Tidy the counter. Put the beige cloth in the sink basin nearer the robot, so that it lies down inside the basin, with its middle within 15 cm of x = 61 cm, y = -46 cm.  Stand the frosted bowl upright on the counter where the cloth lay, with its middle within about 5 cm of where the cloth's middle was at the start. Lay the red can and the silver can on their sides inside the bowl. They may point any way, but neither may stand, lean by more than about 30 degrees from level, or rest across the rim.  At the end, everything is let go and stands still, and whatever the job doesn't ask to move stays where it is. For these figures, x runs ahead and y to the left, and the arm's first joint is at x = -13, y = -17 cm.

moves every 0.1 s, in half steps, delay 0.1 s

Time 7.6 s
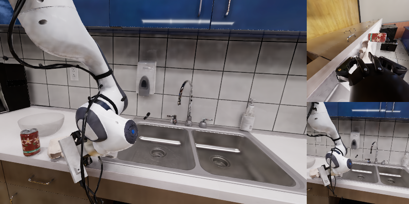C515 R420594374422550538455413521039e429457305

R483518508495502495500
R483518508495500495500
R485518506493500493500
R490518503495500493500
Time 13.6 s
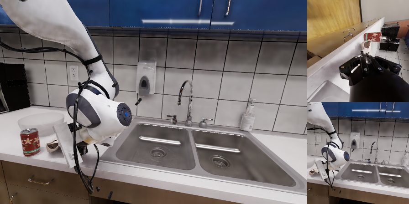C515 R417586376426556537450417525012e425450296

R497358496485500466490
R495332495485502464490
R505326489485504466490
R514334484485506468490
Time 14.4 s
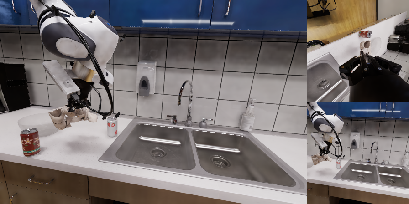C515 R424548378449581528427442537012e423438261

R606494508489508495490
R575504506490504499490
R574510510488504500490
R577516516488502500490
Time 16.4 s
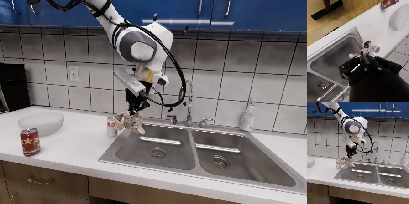C515 R481554391469591527429459557012e431447289

R571554545496500503490
R556546537
R552556541497498505490
R551562547497498505490
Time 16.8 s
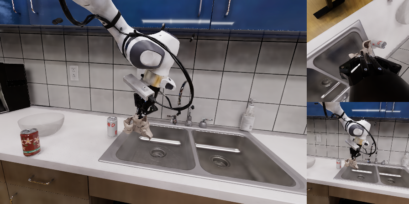C515 R490560395472592526429462560012e434452297

R556568553497498505490
R542558543497498505490
R537566547497498505490
R531574552497500506490
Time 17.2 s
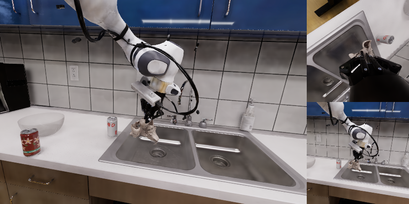C515 R497567401474593525430465561012e437459305

R531582560499500506490
R525568547499500506490
R517576550497502506490
R511580553499504504490
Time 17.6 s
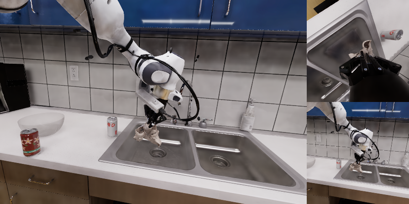C515 R501575407476594524429466562012e440467311

R506588562499504504490
R505574550
R506584546
R506592542
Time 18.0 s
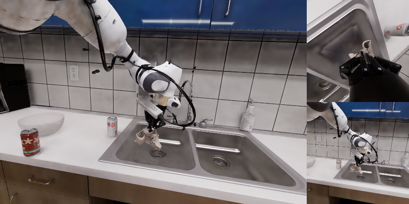C515 R501584413476594523430467563012e442475317

R505592538
R517598518
R528600498501502504490
R531586490
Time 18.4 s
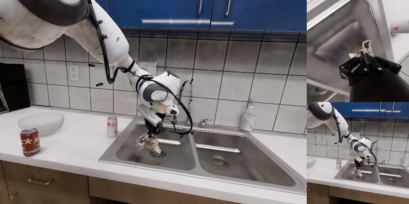C515 R502594416477595522430468564012e444482320

R539580476
R542576468505498505490
R544572466505496505490
R545576459505496505490
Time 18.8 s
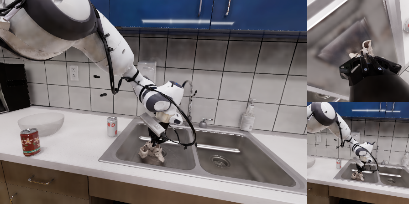C515 R508604412478595521432469566012e448488321

R547580457505496505490
R541580458505496505490
R537578463505494505490
R532570469507494505490
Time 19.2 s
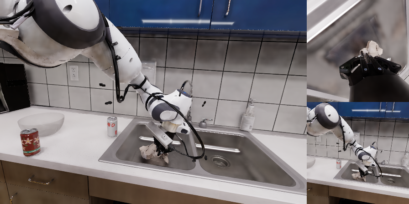C515 R515612405477595521432469567012e452491321

R525560478507494505490
R520550483507496505490
R514544488506496503490
R511538492505496503490
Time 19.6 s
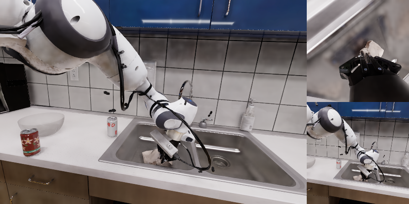C515 R519618400477595521432469566012e455494320

R509536493505496503490
R507536493505494505490
R509536491505494505490
R511538488505494505490
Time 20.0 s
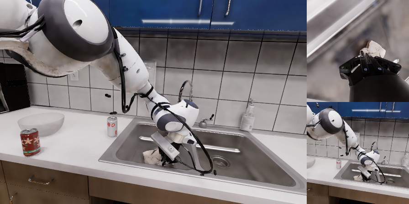C515 R521620399477595521432469567012e457496320

R507534491505496505490
R503530494505496505536
R498528498505496505536
R496526499505494505535
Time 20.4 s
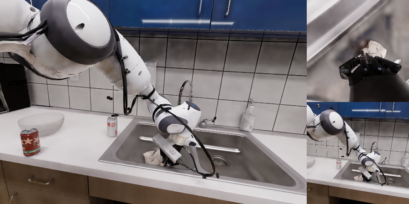C515 R522621398477595521432469567017e458497320

R496526501507494505525
R498522498505496503516
R498516498503498504506
R498506500
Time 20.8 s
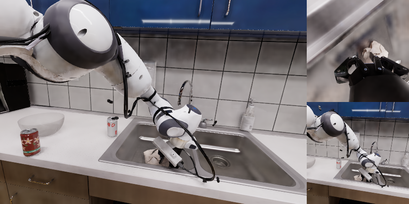C515 R522624397476594523432467565048e458499320

R496498503
R494496503
R494496501
R496496499
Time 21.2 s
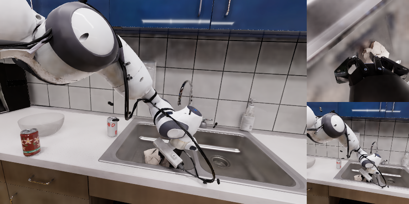C515 R522625398475594523431466564048e459500320

R497498496
R497498496
R499498496
R499498496
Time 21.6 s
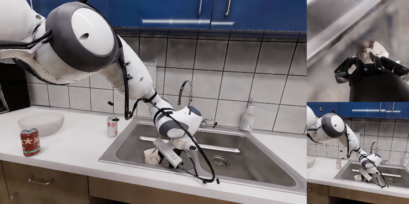C515 R522625398475594523431466564048e459500320

R501498496
R501498496
R501498496
R502498498
hold
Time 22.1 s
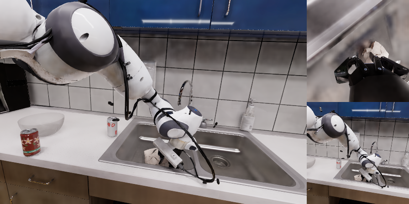C515 R522625398475594523432466564048e459500320

hold
hold
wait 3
R500484498
R500468498
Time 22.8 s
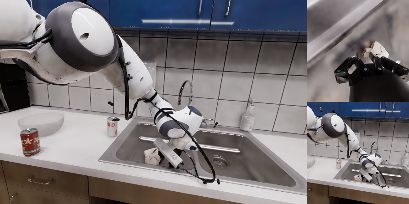C515 R522625398475594523432466564048e459499320

R495432497
R489402495498504498500
R459388494496508499500
R428384488494512499500
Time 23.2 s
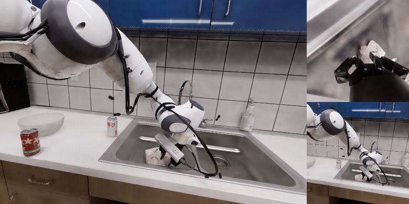C515 R523617399475594525432465565048e458495319

R401408483492512499500
R388432479492512497500
R390450477491514495500
R422472474493510493500
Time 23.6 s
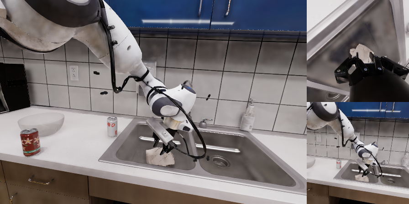C515 R511602401474593525437464569048e450482317

R426476474493510493500
R428474476493510491500
R420470479495512491500
R437474482495510491500
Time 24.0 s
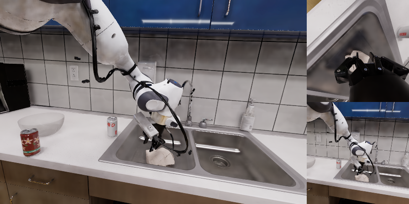C515 R499599401476594524440466572048e442474316

R431472483495508491500
R429470482495510491500
R419468481495510491500
R437474482497508490500
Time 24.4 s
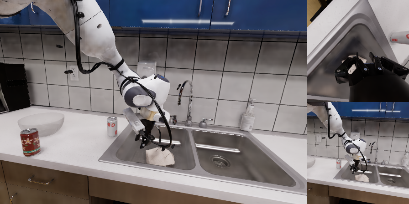C515 R488595401477595523443468575048e435468313

R433472483497508490500
R431472483497510490500
R421470485497510490500
R440474486497508492500
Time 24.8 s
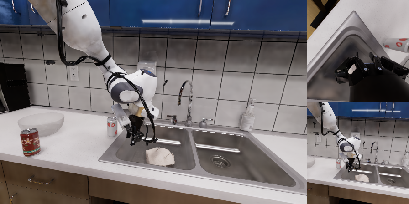C515 R477592401479595523446469578048e430463310

R435472485499508492500
R433472485499508492500
R423470484499510490500
R440474486499508490500
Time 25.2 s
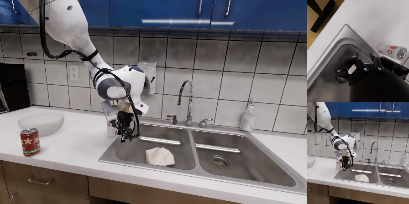C515 R465589400480595523449470581048e424458307

R436472489499508490500
R434472487499508490500
R426470488499510490500
R442474490499508492500
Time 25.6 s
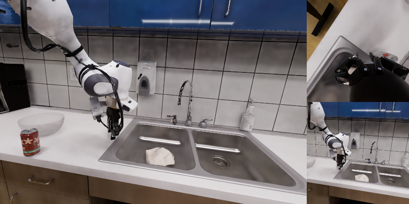C515 R454586400482596522452472583048e420455303

R436474491501508492500
R434472491501508492500
R426470490501508492500
R442474492501506492500
